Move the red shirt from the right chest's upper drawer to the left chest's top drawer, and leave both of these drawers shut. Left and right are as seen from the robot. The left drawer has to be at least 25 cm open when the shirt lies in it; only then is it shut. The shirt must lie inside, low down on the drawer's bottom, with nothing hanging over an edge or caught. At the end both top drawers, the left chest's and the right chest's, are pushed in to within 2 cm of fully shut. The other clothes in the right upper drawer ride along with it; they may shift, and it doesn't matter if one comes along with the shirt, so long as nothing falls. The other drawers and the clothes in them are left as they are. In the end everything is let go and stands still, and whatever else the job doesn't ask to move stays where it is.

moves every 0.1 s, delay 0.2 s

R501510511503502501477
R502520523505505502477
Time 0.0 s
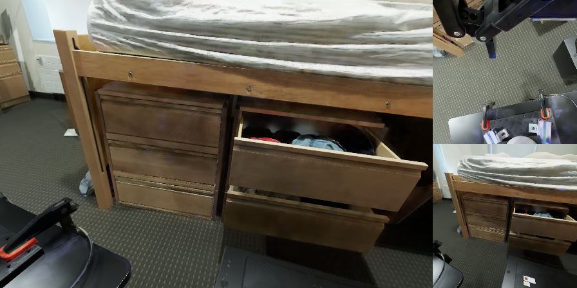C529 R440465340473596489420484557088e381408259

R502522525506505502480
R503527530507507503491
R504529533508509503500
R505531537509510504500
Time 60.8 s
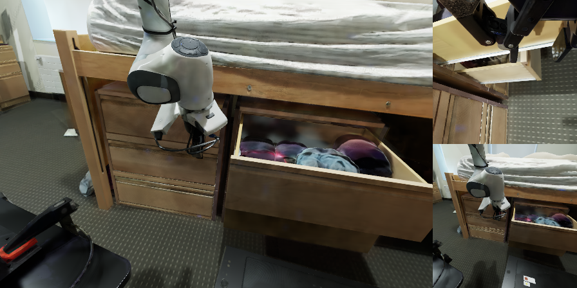C529 R494590399506591541511459590044e453445321

R504501457497499503500
R506501453496499503500
R504501462497499503500
R509501462497498503500
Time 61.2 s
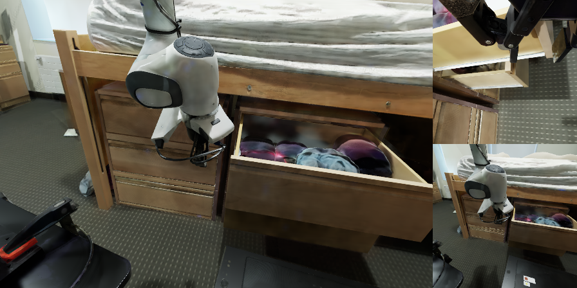C529 R497590387507592539511461591044e454442314

R514502462497498503500
R515503464497498503500
R524505471497499503500
R529506480497499503500e500502504
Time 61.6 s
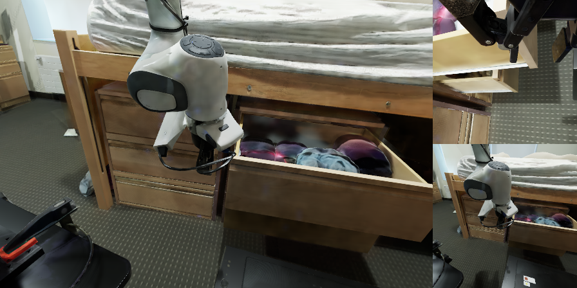C529 R501590377506593537510462592044e455440309

R531507489498500503500
R525506495
R522507499
R519510500
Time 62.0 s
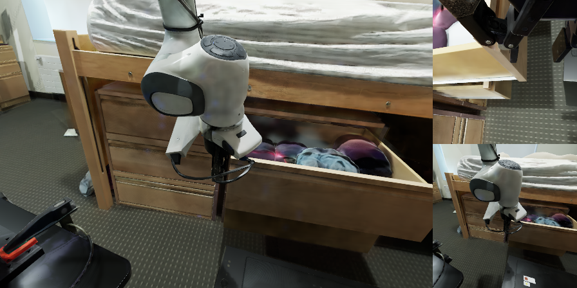C529 R509589371505593536510463592044e456440306

R519511500
R518512500
R517514499498500502500
R515515499498500502500
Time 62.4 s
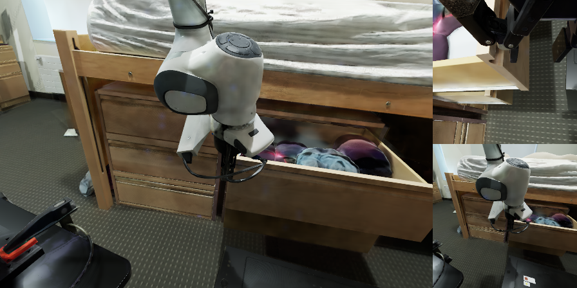C529 R514588371505593537510463592044e456440307

R514516499498500502500
R514516499498500502500
R513516499497500502500
R511515499497500502500
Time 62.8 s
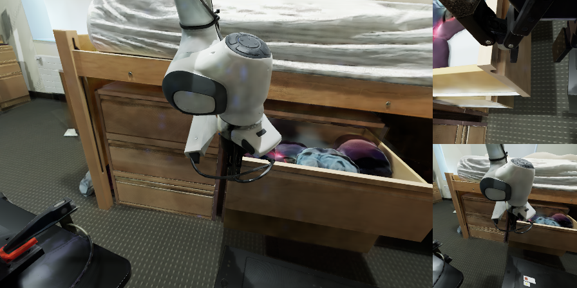C529 R517588371506593537510462592044e456441307

R508515499497500503500
R505514499498500503500
R504514498498501503500
R504514498498501502500
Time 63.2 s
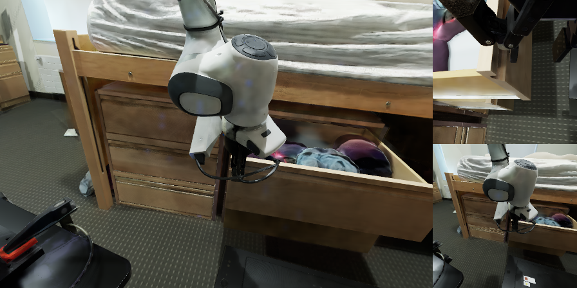C529 R519588371505593537509463592044e456442308

R504514497498501502500
R504513498498501502500
R503509500
R502504501
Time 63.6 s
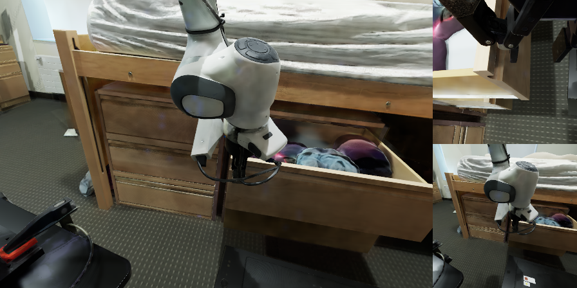C529 R520590370504593536509464593044e457443309

hold
R500498501
R499497500
R499498499
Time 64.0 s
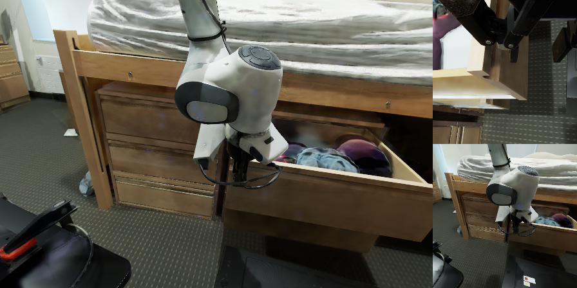C529 R521593371504594535510465593044e458445310

R498498498
R498498498
R498498498
R498498498
R498498498
R498498498
R500497505500501500500
R502497511501502500500
R503496517501503500500
R505496522502504500500
R506497533503506499500
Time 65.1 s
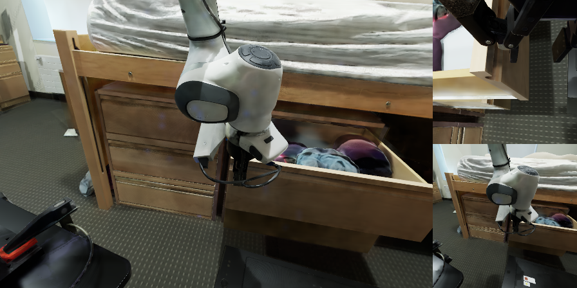C529 R521592372504593535511464593044e457445310

R507499541504507498500
R508502549506509497500
R510503560507510496500
R511504567509511496500
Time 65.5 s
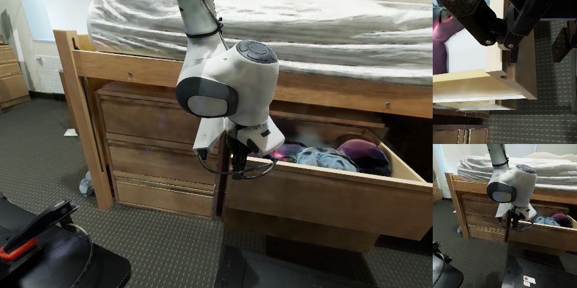C529 R521591377505593536515463592044e457445313

R509505559508509496500
R509505560508509496500
R510506557508510496500
R512507557508512496500
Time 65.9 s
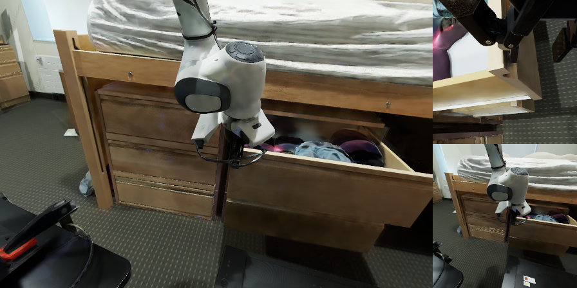C529 R521590391510591540521459589044e456449319

R511508548507510497500
R511508550507510497500
R511508552508511496500
R512508555508512496500
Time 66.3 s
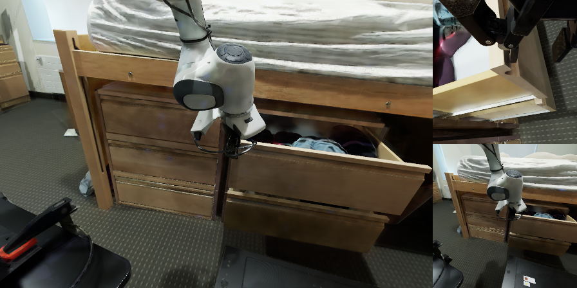C529 R522590404515589544526454585044e456454325

R511508547507511496500
R510508550507511496500
R511508550507511496500
R513509552507512496500
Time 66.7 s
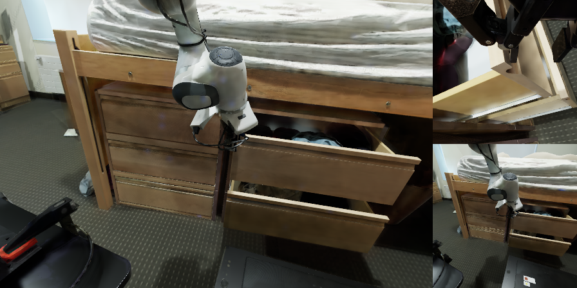C529 R523591417520586547531449580044e454460331

R512509543506510496500
R512509545506511496500
R513510547507511495500
R514510549507512495500
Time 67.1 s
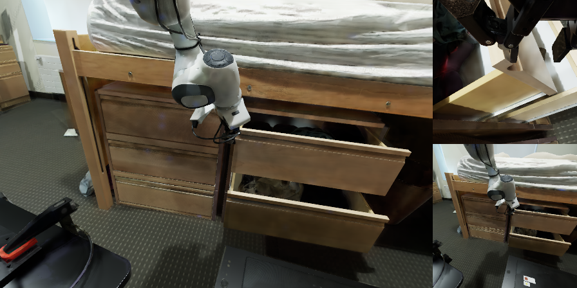C529 R524590430525583550536444575044e450467339

R513510541506511495500
R513510543506511495500
R513511545507511495500
R513511547507511496500
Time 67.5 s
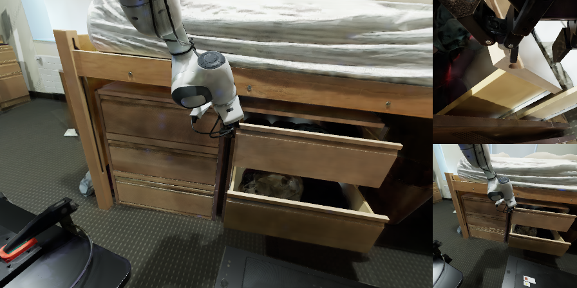C529 R525591442531580552541440569044e444475347

R510511537506508497500
R508509535505505497500
R506508531505504497500
R507507528504503498500
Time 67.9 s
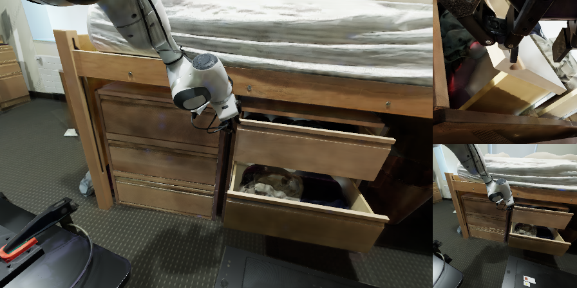C529 R526591454537577552545436563044e436485354

R505508521504502498500
R503509519503501498500
R502510516503501499500
R503509514
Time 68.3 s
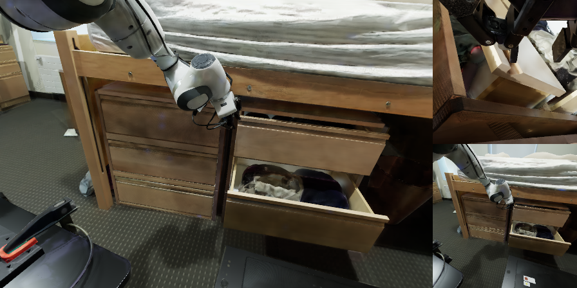C529 R527590461540575552545434560044e432494356

R502509513
R501509512
R500509511
R500509511
